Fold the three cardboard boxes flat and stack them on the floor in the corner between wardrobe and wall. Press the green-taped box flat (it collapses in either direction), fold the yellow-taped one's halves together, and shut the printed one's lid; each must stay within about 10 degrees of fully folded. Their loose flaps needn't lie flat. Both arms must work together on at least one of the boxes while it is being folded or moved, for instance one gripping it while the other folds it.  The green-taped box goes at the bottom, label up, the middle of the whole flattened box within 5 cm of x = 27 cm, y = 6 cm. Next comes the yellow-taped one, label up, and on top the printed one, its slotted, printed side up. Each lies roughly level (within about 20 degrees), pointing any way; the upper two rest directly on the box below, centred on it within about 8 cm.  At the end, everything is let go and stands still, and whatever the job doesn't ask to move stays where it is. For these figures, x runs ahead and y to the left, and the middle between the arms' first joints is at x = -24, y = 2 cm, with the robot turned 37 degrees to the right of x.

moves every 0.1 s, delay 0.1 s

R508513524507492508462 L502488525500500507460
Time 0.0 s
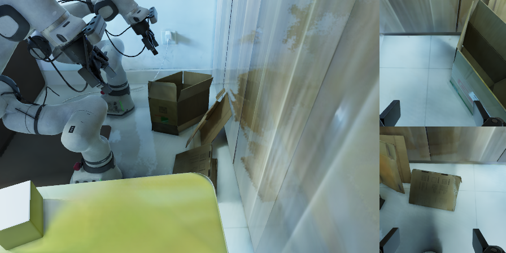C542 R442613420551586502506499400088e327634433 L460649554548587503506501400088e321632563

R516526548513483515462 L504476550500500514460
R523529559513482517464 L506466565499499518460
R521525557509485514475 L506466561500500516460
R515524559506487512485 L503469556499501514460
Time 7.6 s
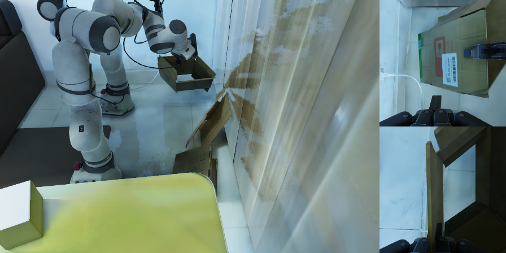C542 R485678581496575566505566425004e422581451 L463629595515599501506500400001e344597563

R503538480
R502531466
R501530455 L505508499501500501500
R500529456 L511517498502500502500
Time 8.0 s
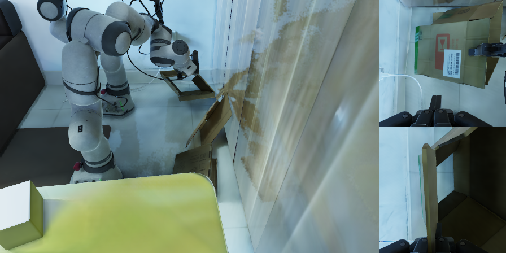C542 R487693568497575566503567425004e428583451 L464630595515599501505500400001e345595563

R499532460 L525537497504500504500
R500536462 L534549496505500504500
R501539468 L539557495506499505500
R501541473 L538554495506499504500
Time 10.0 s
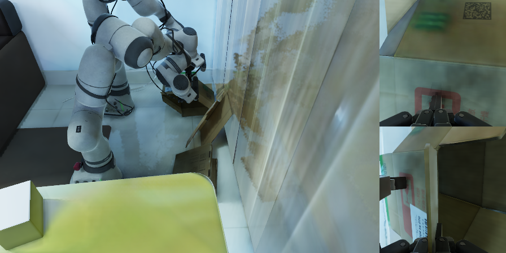C542 R486716564497567574503574433004e445591453 L497717590499598519505519402001e408577570

hold
R499501500 L500506500
R499501500 L499511500
R493507499503500500497 L493517500
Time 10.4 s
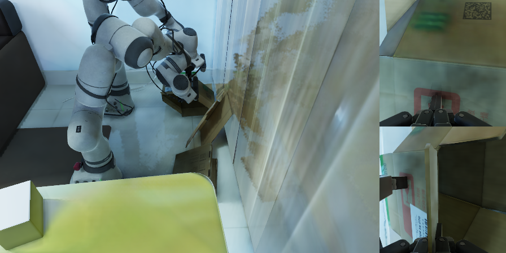C542 R486717564496567574503574433004e446591453 L497719590499598520505520402001e409578570

R488510499505500500497 L488520500
R484516498506500501497 L484521499
R486517498506500500497 L486520499
R487517499506500500497 L487519499
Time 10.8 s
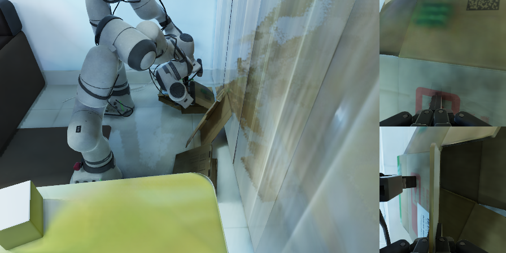C542 R480722563496561579503579439004e449594454 L491727590499598519505519402001e413578571

R488518499506500500497 L487519499
R489519499505500500497 L489518500
R490519499505500500497 L490517500
R493514499504500500521 L494513501
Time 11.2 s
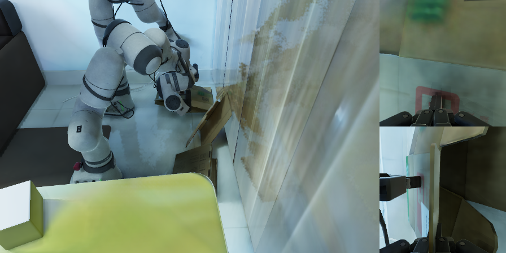C542 R475730563496555583502583445004e454597454 L486735589499598519505519402001e417579573

R496509499503500500521 L496508501
R498505496501500500519 L498505501
R498505492500500500509 L497504500
R498507481 L495510500
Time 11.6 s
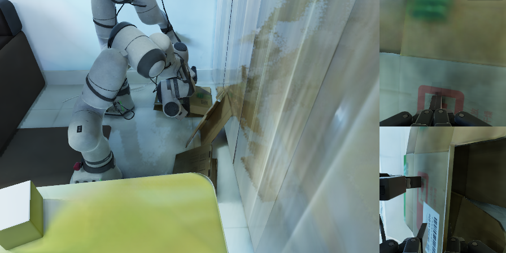C542 R474733561496554584502584446025e456599454 L485738589499598519505519402001e420580574

R498509473 L492515501
R500507467 L495515501
R501504468 L499512501
R500501477 L502505501
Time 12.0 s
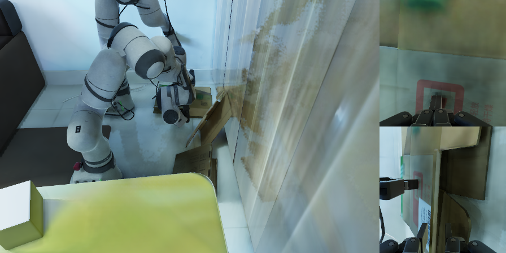C542 R474737550496554584503584447025e456598451 L483743589499598519505519402001e424581576

R499500485 L501502501
R498500494
R499499497
hold
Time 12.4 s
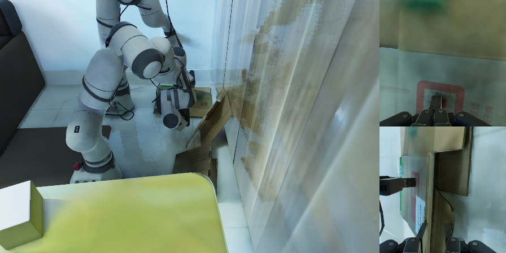C542 R474737546496553584503585447025e455597449 L483744589499598519505519402001e425582576

hold
hold
hold
hold
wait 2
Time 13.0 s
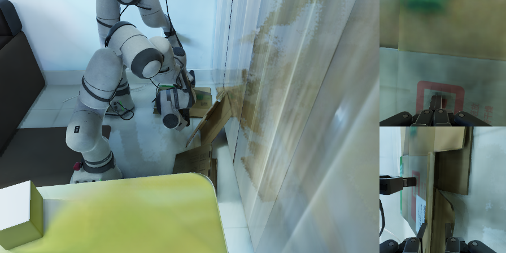C542 R474736546496553585502585447025e452595449 L483744589499598519505519402001e423581576

hold
R505482480495504504521 L501478501
R510464459490508508521 L501456501
R512449447487509508518 L496440501
R507452451487508510508 L492442499
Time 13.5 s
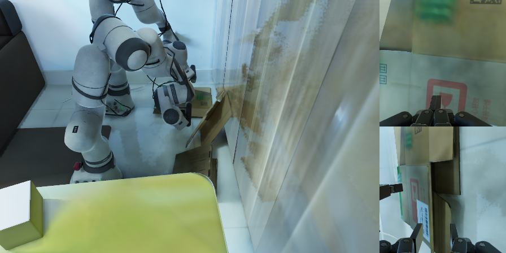C542 R478724532499563578490578438046e436586446 L483728590500598520505520402001e408579571

R508458454487510513500 L490443499498500500500
R512458450487512515500 L487438501497500499500
R512456447487514517500e426497498 L483434503496501498500
R511455446487516520500e437502499 L483436502496501498500
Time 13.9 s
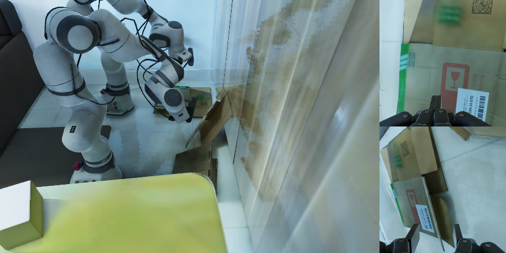C542 R482707513498575566464561429046e405578445 L479703591502598518506517402001e377580565

R513457447488519524500e459504501 L484437501496500498500
R515460448489522527500 L485436501496500498500
R516469456494523528500 L485436501495501498500
R516476464498524528500 L484436501495501498500
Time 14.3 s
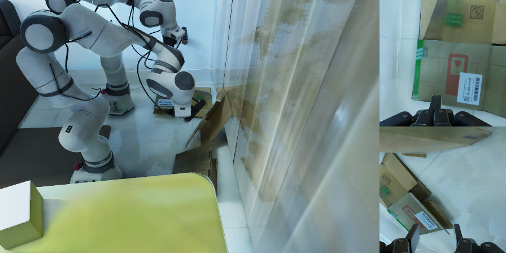C542 R488690492488581557424530442046e393579444 L474676593507599513506512401001e354590563

R515488473502526527500 L485437501495501498500
R516493477505527526500 L485436500495501498500
R515503483510528523500 L485436501495501497500
R517508486513529520500 L485436501495501497500
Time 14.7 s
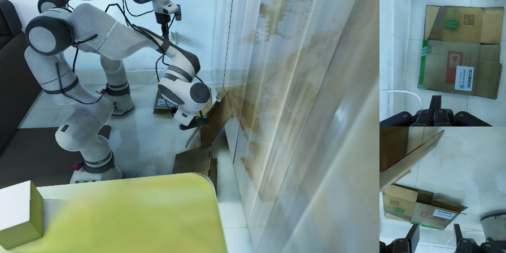C542 R494687481483570570402497480046e402577441 L468648594511599507506506400001e345596563

R519515488515530517500 L486444500495501497500
R520518489516531514500 L488453500495501498500
R522523488518532510500 L494476499497501500500
R522527487519533508500 L498492498
